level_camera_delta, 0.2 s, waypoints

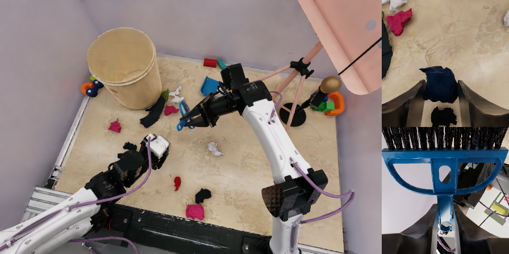R -15 548 212, -82 58 -4, 43 56 -71, 18. L -106 658 151, 54 47 70, 75 11 -65, 40. Camera 751, 0 94 33, 100 0 0

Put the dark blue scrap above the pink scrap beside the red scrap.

R493496502500498507482 L536511470504508495460
